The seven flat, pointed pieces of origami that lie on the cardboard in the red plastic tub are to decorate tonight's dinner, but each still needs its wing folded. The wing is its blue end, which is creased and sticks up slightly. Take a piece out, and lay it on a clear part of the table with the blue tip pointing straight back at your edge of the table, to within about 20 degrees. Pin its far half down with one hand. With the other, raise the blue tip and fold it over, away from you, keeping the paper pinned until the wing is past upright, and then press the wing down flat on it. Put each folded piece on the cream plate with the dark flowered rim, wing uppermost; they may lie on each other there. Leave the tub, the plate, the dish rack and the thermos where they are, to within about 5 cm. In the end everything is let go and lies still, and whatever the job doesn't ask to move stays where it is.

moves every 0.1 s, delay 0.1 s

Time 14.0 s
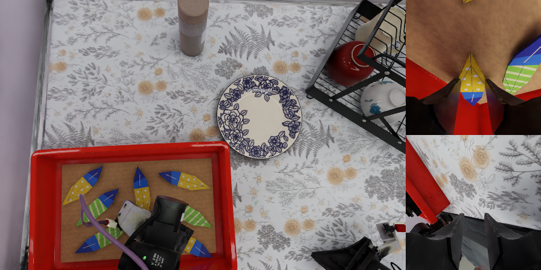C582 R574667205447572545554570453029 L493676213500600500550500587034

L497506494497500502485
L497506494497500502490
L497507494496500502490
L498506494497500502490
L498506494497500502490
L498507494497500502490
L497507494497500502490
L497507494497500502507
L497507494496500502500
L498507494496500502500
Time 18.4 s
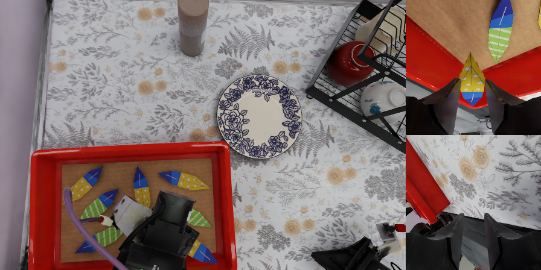C582 R574667205447572545554570453029 L503651219501600502562498578034

L576481524499540501500
L585501525499544501500
L588511529500545500500
L589527532502543498500
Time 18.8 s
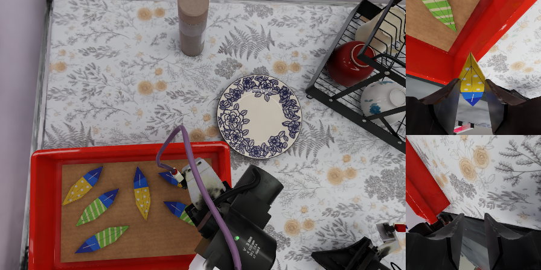C582 R574667205447572545554570453029 L526650226499600499587501549034

L589539534503541497500
L576551528503533497500
L563558521502527497500
L538552511501518497500
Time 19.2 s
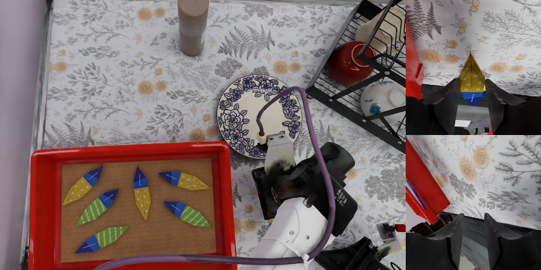C582 R574667205447572545554570453029 L551665235497600499599503515034

L521542506501511497500
L512527503502506496500
L507521499501504497500
L504520497500503498500
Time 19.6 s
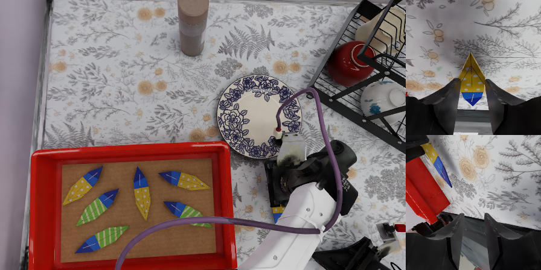C582 R574667205447572545554570453029 L555676237499600500600501507034

L503519496
L502517494499502500514
L501516493
L501513493498502500510
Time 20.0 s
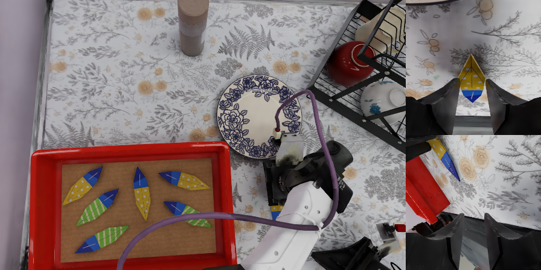C582 R574667205447572545554570453029 L555678238499600500600501507047

L500511493
L501510493
L501509493
L501508493
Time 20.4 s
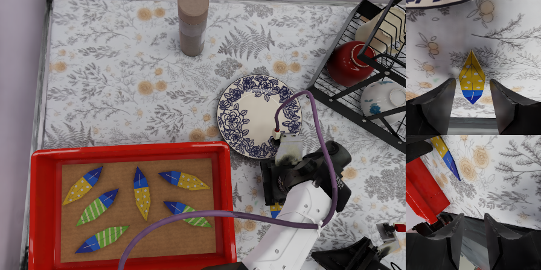C582 R574667205447572545554570453029 L555679237499600500600501507047

L501508493499501500508
L500507494499501500508
L500506495499501500506
L500506495
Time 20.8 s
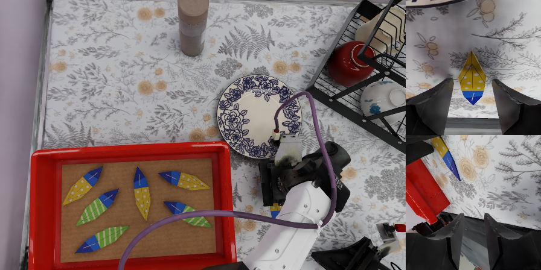C582 R574667205447572545554570453029 L555680237499600499600501506054

L500506495
L500505495
L499506495
L499505495
L499505495
L499505495
R491493505503499504500 L497496493498499502500
R482486510506498508500 L495487491497497503500
R472486515508497510500 L497480498498491502500
R465488518508496510500 L499472506499486500500
R461495518507495508500 L502475523502482498460
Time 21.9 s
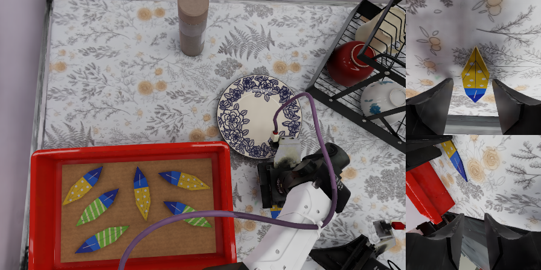C582 R570667207445569547552572455029 L554678235496600497600504509054

R459497519506494507500 L503482534503481497460
R460493518507494508500 L498494531502484498465
R460485520509495510500 L495505523500488500492
R464481518510496511500 L495506511499493501500
